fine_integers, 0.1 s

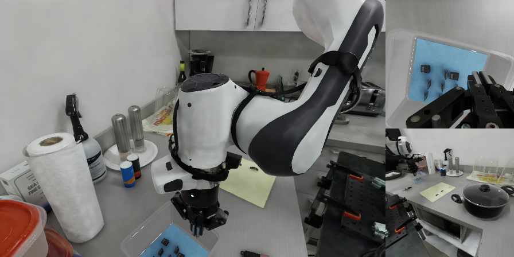R 417 430 91, 1 1 -100, -97 -23 -1, 6. Camera 259 645 495, 56 -69 -47, -77 -63 1
41695,42989,9112,-24547,19413,-2,560

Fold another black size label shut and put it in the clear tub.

42671,43538,6075,-24588,19491,-36,0
